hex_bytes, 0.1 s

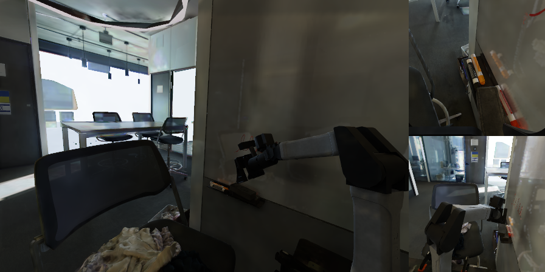R 196 303 709, -41 56 72, 84 -8 54, 69. Camera 537, 1 15 99, 100 -5 0

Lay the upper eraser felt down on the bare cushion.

7FB819811800800800108
